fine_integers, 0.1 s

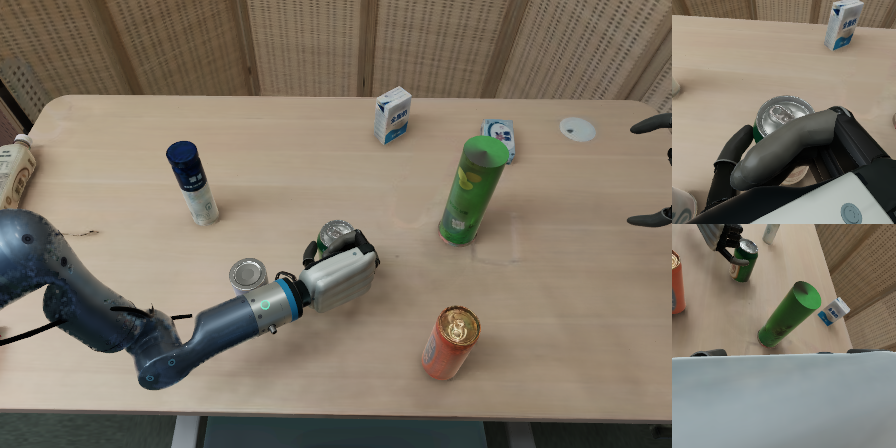R 398 -358 272, 37 73 -58, 89 -9 45, 104, tips -23 66 135, -33 160 136, -38 86 86, -49 82 73, -63 83 57. L 400 13 94, 84 10 -54, 13 -99 1, 65, tips -2 83 130, 10 143 143, 18 81 83, 34 79 73, 50 85 61. Camera 2 0 704, 58 2 -81, 3 -100 0
39800,-35831,27191,-17272,-19443,-13038,10400,-2256,6636,13458,-3267,16029,13597,-3786,8613,8645,-4947,8244,7267,-6349,8302,5655,40002,1326,9420,-27084,-1827,-14816,6530,-183,8302,12992,986,14318,14278,1759,8113,8343,3433,7894,7284,5007,8549,6101

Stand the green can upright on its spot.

39800,-35831,27191,-17272,-19443,-13038,10400,-2256,6636,13458,-3267,16029,13597,-3786,8613,8644,-4947,8244,7267,-6349,8302,5655,39787,1413,8914,-27141,-1753,-14491,2655,-183,8294,12998,1001,14231,14287,1759,8113,8343,3432,7894,7284,5006,8549,6101
